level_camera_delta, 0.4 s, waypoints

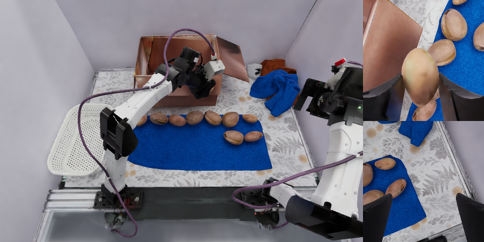R 432 543 374, 28 67 69, 92 1 -39, 84. L 86 624 527, 70 64 33, 33 12 -94, 42. Camera 852, -2 86 51, 100 2 0

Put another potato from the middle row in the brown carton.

R500500500500500500501 L482418542515485477458
